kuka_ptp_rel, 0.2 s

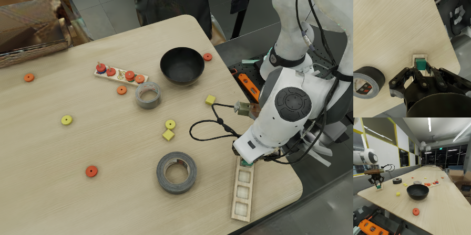R joints 34 3 8 -148 -2 151 -12, 327 301 46, -1 0 -100, -82 57 0, 32. Camera 627 436 795, -17 -43 -89, -93 38 0

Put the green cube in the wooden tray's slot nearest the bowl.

PTP_REL {A1 -0.03, A2 0.82, A3 -0.08, A4 0.06, A5 -0.28, A6 0.68, A7 0.15}
GRIP(0.0)
